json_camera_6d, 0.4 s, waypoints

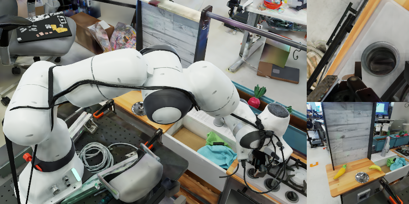R 401 267 1178, 2 71 70, 11 -70 71, 50. Camera 1061, 0 -71 -70
{"arm": {"position": [0.401, 0.267, 1.178], "rotation": [-0.994, -0.063, 0.094, 0.111, -0.700, 0.705], "gripper": 0.050}}

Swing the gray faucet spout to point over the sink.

{"arm": {"position": [0.339, 0.108, 1.162], "rotation": [-0.994, 0.103, 0.033, -0.050, -0.707, 0.706], "gripper": 0.050}}
